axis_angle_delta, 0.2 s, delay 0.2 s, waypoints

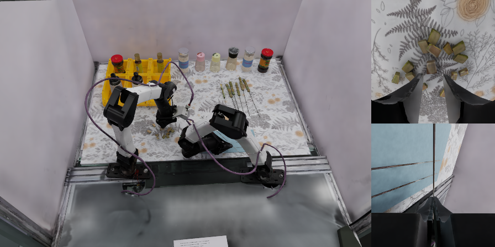R 135 -156 46, 54 -72 -43, 27 -34 90, 1. L 240 159 50, -6 -25 -97, -100 9 4, 28. Camera -593 17 1155, 61 3 -79, 4 -100 0

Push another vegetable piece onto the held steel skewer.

right position: 0.1 0.0 0.0; rotation: -0.42 -0.88 0.23 0.5; gripper: 0.0
left position: 0.1 0.7 -0.7; rotation: -0.06 -0.61 0.79 3.3; gripper: 2.9
